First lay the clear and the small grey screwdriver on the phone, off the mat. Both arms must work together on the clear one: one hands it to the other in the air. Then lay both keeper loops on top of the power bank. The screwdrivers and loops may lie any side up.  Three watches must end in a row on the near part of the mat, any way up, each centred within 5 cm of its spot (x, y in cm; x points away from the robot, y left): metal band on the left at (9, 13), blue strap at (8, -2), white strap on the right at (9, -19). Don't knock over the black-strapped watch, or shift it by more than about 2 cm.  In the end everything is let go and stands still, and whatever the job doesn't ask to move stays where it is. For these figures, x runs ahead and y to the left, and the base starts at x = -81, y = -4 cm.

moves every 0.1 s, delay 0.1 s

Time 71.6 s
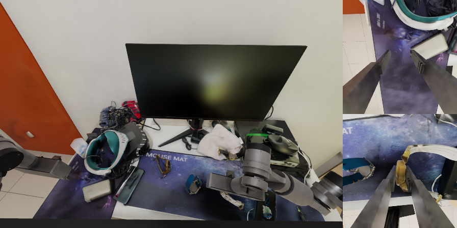C543 R551663315508594533597500476015e605621291 L388656320502599517599501486040e370628262 E500541

hold
R500506500
R500512500
R500512499
R500512500
R500513500
R500514500e500510487
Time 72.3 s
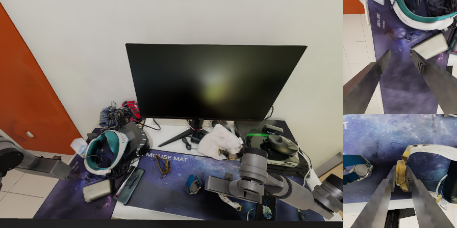C543 R550668315508594533597500476015e607623289 L388656320502599517599501486040e370628262 E500541

R500514500e499511485
R499510499
R499510500
R500513500
R500509500
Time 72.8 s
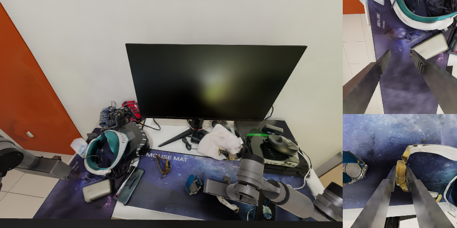C543 R550675315508594533597500476015e607626284 L388656320502599517599501486040e370628262 E500541

R500502500e496505493
Re496505494
R500501500500500499520
R500501500500500499520
R500500500500500500514
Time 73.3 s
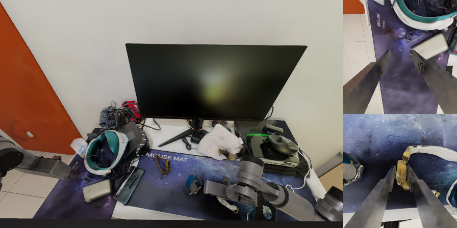C543 R550676315509594533597500476032e607628282 L388656320502599517599501486040e370628262 E500541

hold
hold
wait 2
R499491497
R498482493
R497471492500500500540
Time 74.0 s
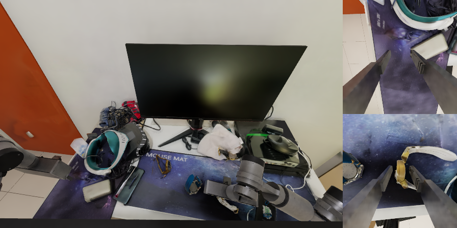C543 R550672314509594533597499476034e605627284 L388656320502599517599501486040e370628262 E500541

R497464491500500500540
R498470495500499500536
R499478499500499500523
R500489500500500500510
R499497500
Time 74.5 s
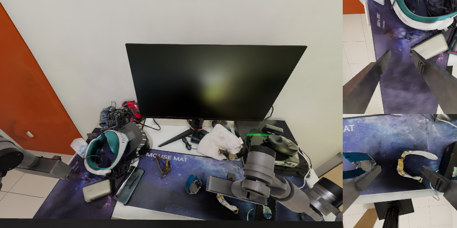C543 R550659312509594533597499476080e600624288 L388656320502599517599501486040e371628262 E500541

hold
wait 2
L507501503499500499500e503500504
L527503510499499495500e510500513
L554503519498499490500e519500523
L578501525496500486500e527498534
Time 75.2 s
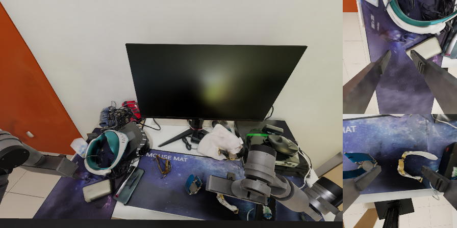C543 R549659312509594533597499476080e599624289 L399657324509599515599493489040e376628269 E500541

L596496525495501485500e534494541
L608490520494501486500e540489545
L613483513493501489500e544482548
L609478504493502492500e546476546
L598477496494502495500e544472541
